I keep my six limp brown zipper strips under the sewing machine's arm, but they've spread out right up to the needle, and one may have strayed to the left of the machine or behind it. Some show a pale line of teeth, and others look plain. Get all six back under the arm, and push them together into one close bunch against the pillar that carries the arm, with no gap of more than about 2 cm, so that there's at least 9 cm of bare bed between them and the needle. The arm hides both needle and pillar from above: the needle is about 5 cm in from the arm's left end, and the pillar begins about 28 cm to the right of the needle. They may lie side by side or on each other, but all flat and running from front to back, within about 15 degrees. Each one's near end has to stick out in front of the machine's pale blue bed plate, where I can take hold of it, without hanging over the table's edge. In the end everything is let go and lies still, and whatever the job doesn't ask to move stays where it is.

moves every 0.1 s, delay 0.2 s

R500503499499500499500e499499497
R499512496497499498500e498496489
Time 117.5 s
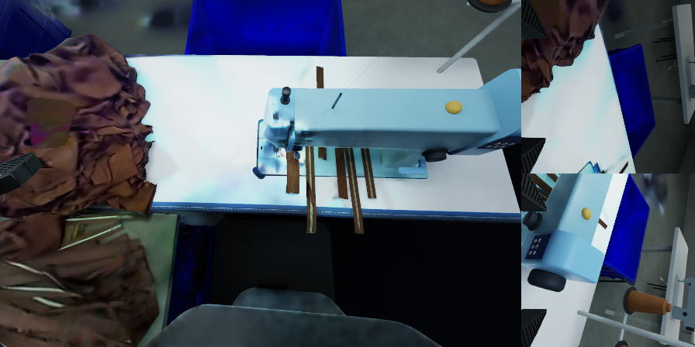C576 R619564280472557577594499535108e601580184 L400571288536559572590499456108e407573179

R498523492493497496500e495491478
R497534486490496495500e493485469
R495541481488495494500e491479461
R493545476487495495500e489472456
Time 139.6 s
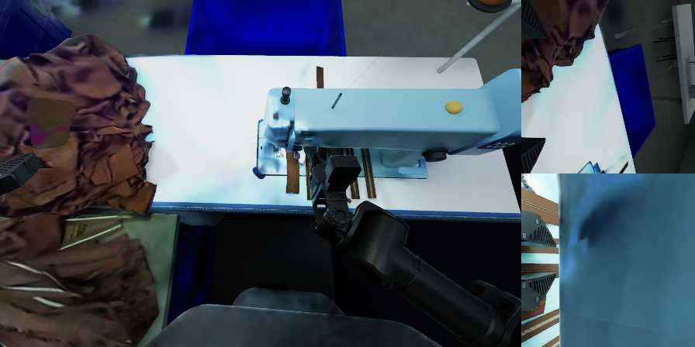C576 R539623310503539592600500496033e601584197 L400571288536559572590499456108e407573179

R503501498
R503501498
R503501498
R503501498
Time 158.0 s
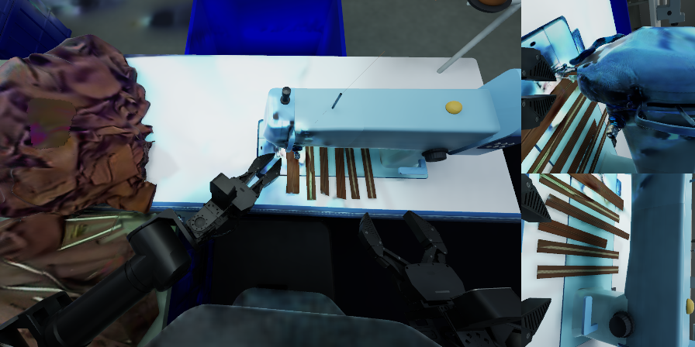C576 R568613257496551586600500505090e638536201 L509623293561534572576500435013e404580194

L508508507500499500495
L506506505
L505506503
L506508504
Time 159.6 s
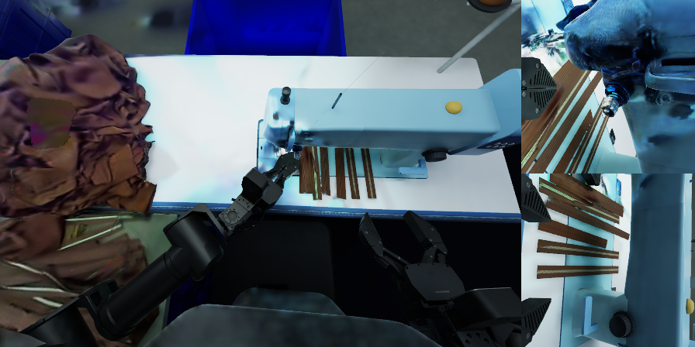C576 R568613257496551586600500505090e638536201 L523627297560533573577500436000e417589197

L514504499
L513504499
L505504498
L498504499500499500500
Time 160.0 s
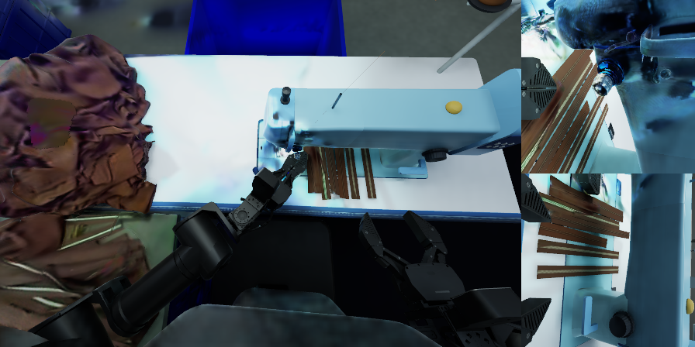C576 R568613257496551586600500505090e638536201 L529627297560534572577500436000e421591198

L495504505500498500500
L494504510499497501500
L492504515499496501500
L492504515500497501500
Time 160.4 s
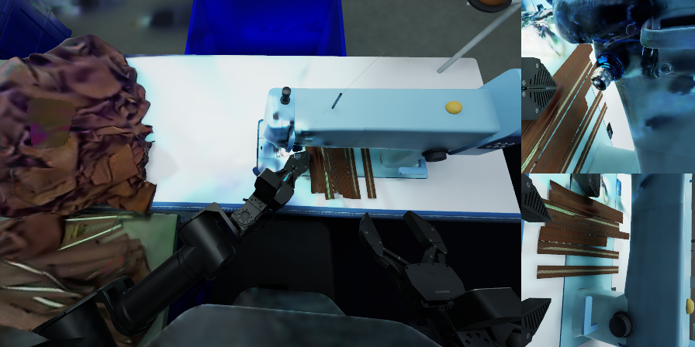C576 R568613257496551586600500505090e638536201 L529627297560533573577499437000e422592198

L501504509
L509504503
L513504499
L514504498
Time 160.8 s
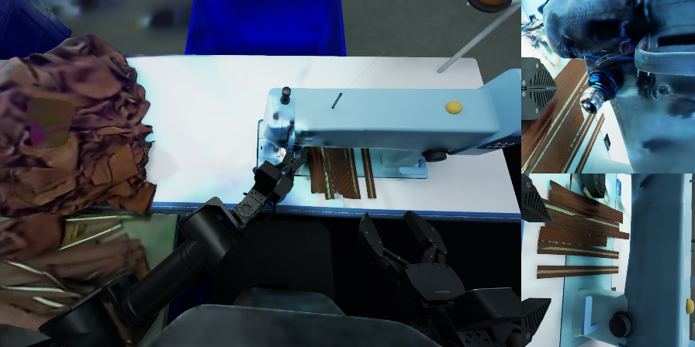C576 R568613257496551586600500505090e638536201 L529627302557533575580500439000e424593200

L515504498
L515504498
L509504498
L507504499
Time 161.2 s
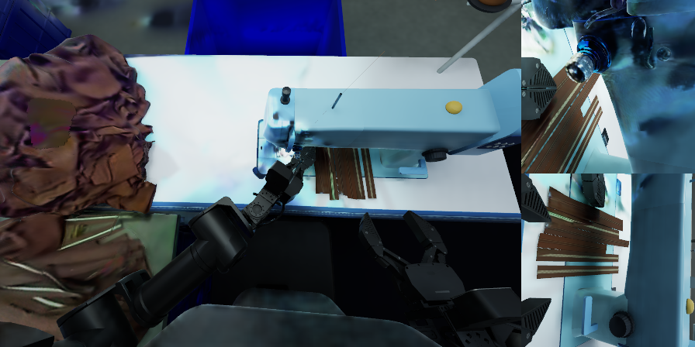C576 R568613257496551586600500505090e638536201 L535627302557533575580500440000e429594201

L509504499
L511505498e503503509
L510505498e501503511
L506504498
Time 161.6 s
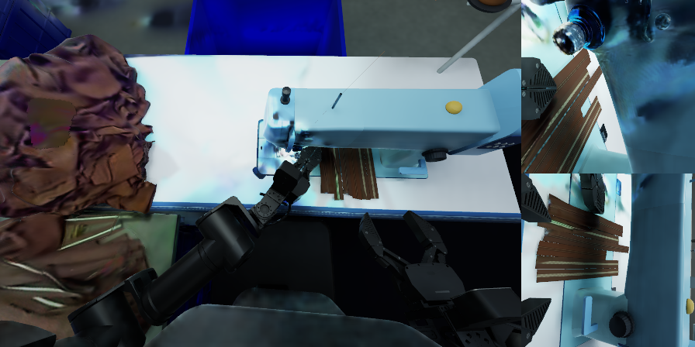C576 R568613257496551586600500505090e638536201 L539627302557533575580500440000e431595202

L505504498
L505504498
L506504498
L506504499
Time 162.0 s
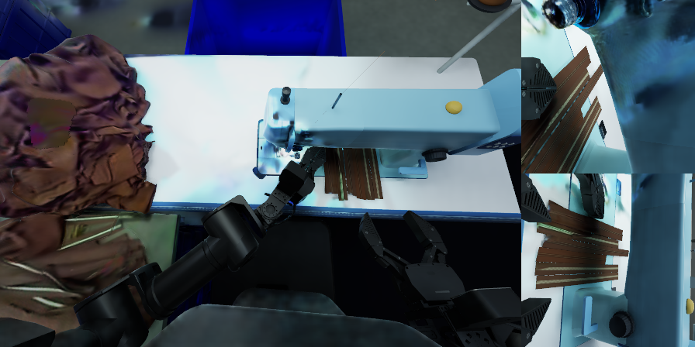C576 R568613257496551586600500505090e638536201 L541627301557533575580500440000e432596204

L504504499e498501509
L501505499e496501509
L500504499
L496502499
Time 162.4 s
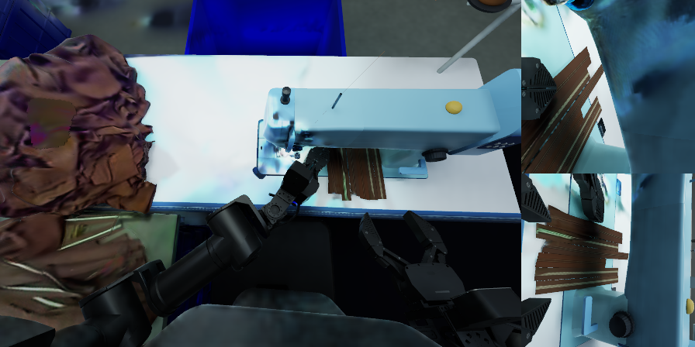C576 R568613257496551586600500505090e638536201 L543627301557533575580500440000e433596206

L492500499
L491494498
L492489498
L495490499
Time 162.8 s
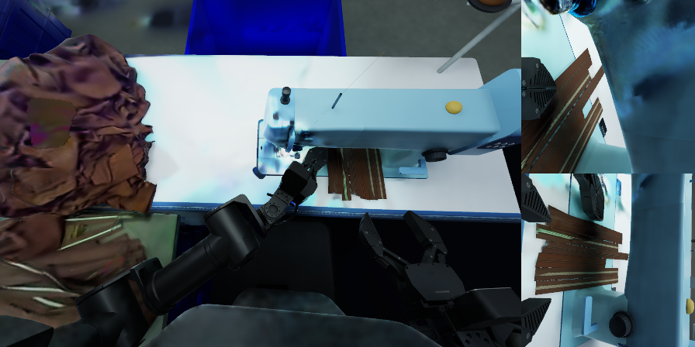C576 R568613257496551586600500505090e638536201 L542627301557534575579500439000e431596206

L497496500
L498500500
L498501500
L498501501
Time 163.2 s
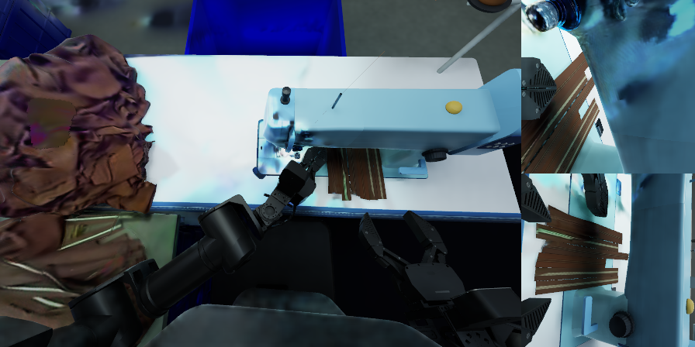C576 R568613257496551586600500505090e638536201 L541624300557534575579500439000e429596206

hold
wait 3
L496499498
L493499495500502500500
L491499492500503500514
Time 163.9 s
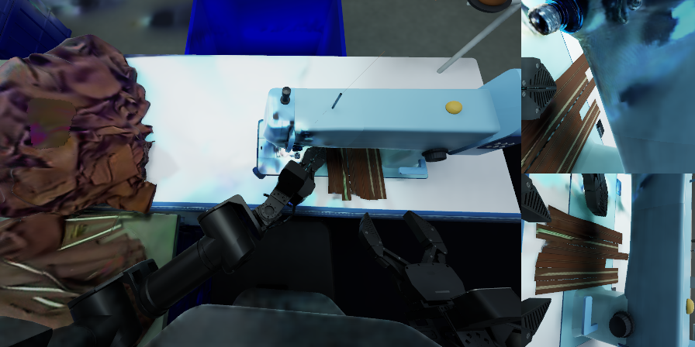C576 R568613257496551586600500505090e638536201 L540624300557534575579500439000e429595205

L489498492500503500506
L489497491
L489497492500502500500
L491498492500503500500
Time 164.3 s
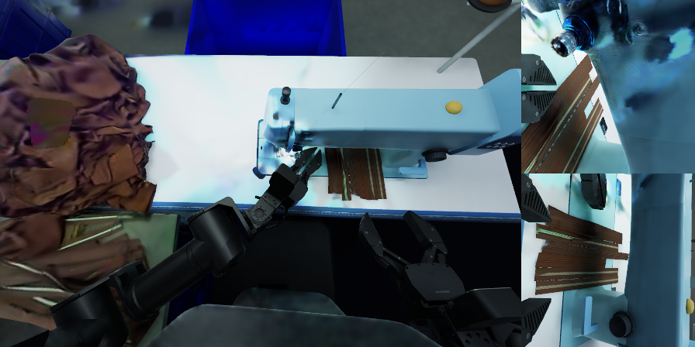C576 R568613257496551586600500505090e638536201 L536623297560534573577500437005e423593204

L491498492500503500508
L491497491499502500508
L490497490499502500506
L490497490500503500500
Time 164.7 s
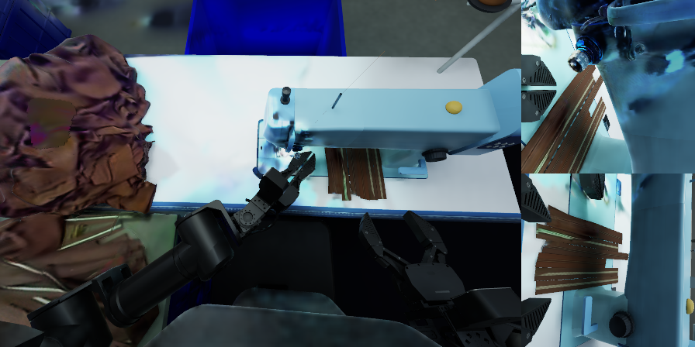C576 R568613257496551586600500505090e638536201 L532623294562535571575500434006e417591203

L489498490
L490498491500502500500
L491497490499502500524
L491496491500502500524
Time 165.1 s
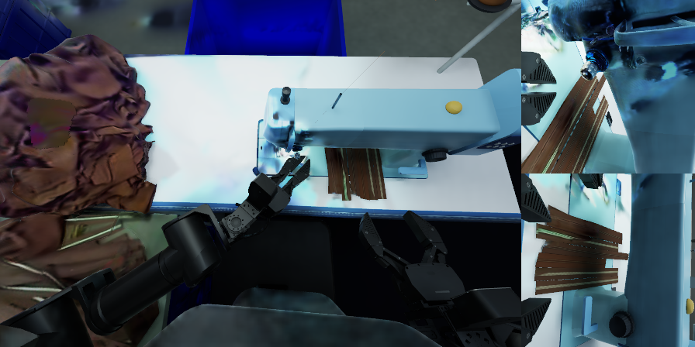C576 R568613257496551586600500505090e638536201 L527622290564535568573500432010e412588202

L491495490500502500518
L491496490499502501507
L492495492
L493496493500502500500
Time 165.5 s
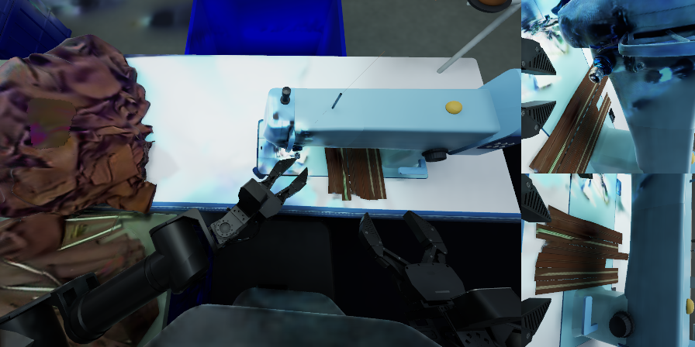C576 R568613257496551586600500505090e638536201 L523621287566536567571500430032e406584201

L494498494
L493495494500501500534
L492492493499501500534
L491491493499500500526
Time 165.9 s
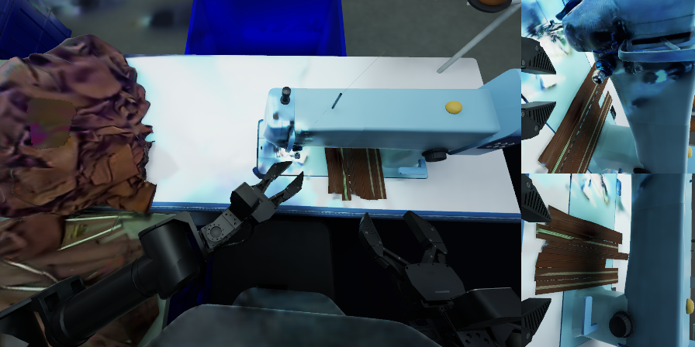C576 R568613257496551586600500505090e638536201 L520619284567536565570500428037e402580200

L490492493500500501510
L493494494
L494494496500500500514
L494493496499500500513
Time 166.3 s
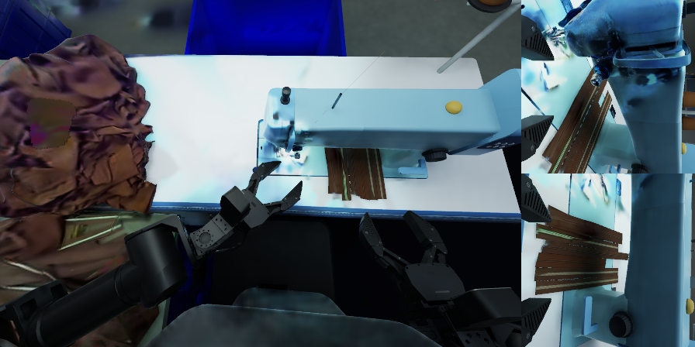C576 R568613257496551586600500505090e638536201 L517616281567537564569500428067e398576199

L497495497499500500510
L499498499
hold
hold
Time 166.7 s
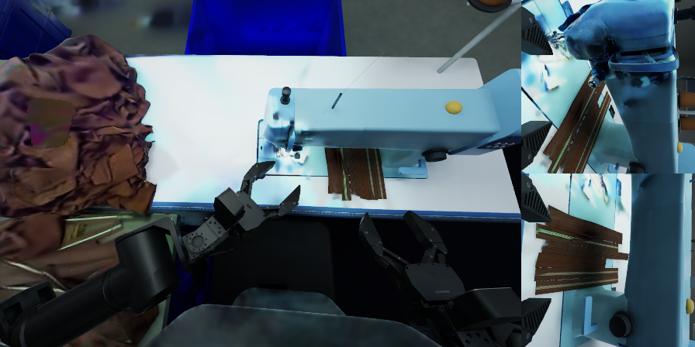C576 R568613257496551586600500505090e638536201 L515614280567538564569500428079e395574199

hold
hold
hold
hold
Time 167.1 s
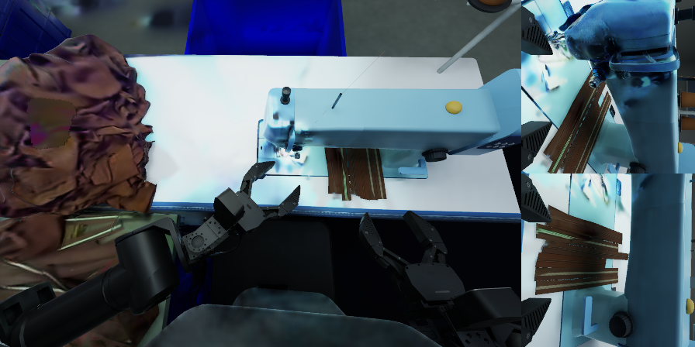C576 R568613257496551586600500505090e638536201 L515614280567538564569500428079e395574199

hold
hold
hold
hold
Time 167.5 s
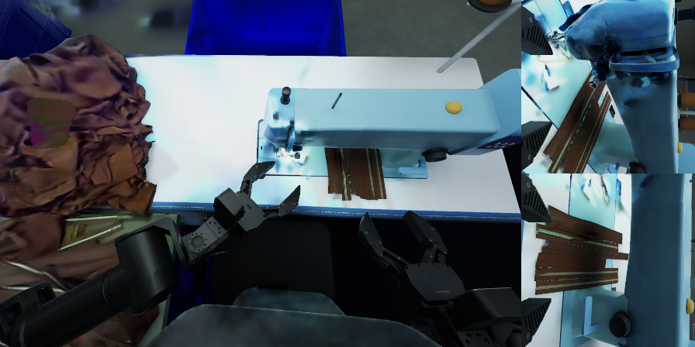C576 R568613257496551586600500505090e638536201 L515614280567538564569500428079e395574199

hold
hold
hold
hold
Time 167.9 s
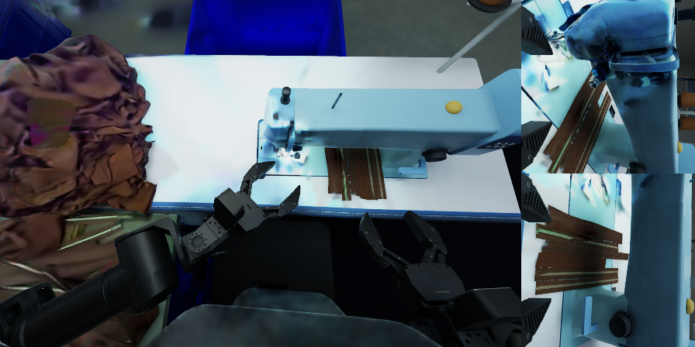C576 R568613257496551586600500505090e638536201 L515614280567538564569500428079e395574199

done
